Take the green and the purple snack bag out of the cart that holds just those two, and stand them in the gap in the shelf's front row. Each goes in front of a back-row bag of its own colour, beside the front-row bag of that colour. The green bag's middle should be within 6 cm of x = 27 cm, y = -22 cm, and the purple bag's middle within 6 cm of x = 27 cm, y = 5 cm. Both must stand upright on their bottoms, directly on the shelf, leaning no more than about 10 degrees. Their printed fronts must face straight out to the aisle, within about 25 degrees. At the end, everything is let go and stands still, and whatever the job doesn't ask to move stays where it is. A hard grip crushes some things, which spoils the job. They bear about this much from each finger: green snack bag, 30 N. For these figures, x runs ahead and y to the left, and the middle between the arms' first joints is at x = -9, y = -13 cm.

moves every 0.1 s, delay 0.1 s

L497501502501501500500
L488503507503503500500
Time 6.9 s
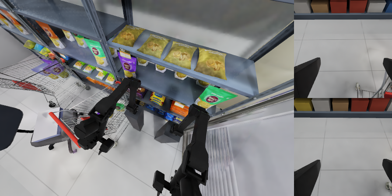C563 R521635196466563431409497542085 L429633246464565433412500547087

L476506515506506500500
L466510525509509500500
L459512534511512499500
L454513543513513498500
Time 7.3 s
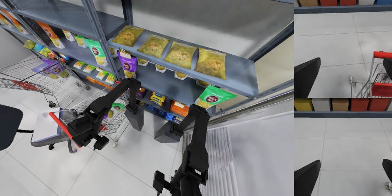C563 R521635196466563431409497542085 L417637255457572445418495557087

L453514552514514497500
L456516561515515495500
L461515568515516492500
L467514572513516490500
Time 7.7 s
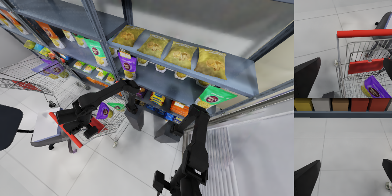C563 R521635196466563431409497542085 L398643279454584471431487571087

L475514574512516489500
L484513573510515489500
L492511570508513489500
L497509563506512489500
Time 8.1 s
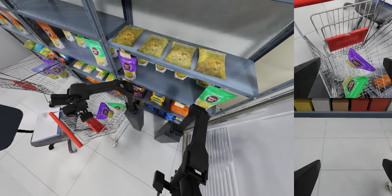C563 R521635196466563431409497542085 L390648308464593493445485582087

L502507554504510489500
L505505544503508491500
L505504532502506494500
L503502519501503497500
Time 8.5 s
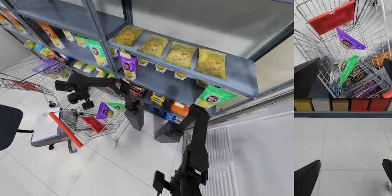C563 R521635196466563431409497542085 L392650327476597501454488588087

L501500507
hold
hold
hold
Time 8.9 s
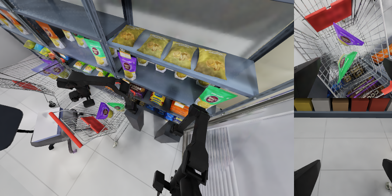C563 R521635196466563431409497542085 L392650328477597501454488588087

hold
R497498506499502500500
R489492522497509499500
R481485545493517498500
R477480567490525498500
